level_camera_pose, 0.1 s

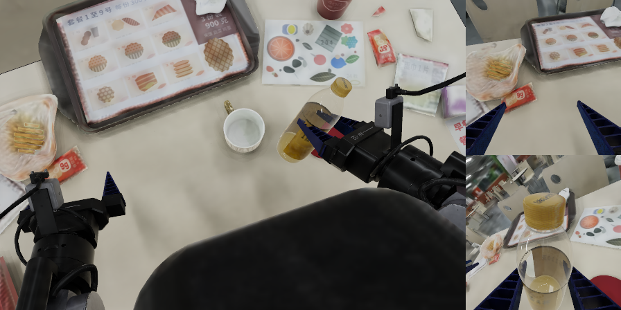R 137 727 215, -68 33 65, 70 55 45, 54. L -274 772 111, -14 58 80, 98 -1 18, 103. Camera 885, 0 98 20, 100 0 0
R534682304432533565570555545054 L432693278486558580598499518103

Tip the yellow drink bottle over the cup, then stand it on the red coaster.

R540684304434531569575538554043
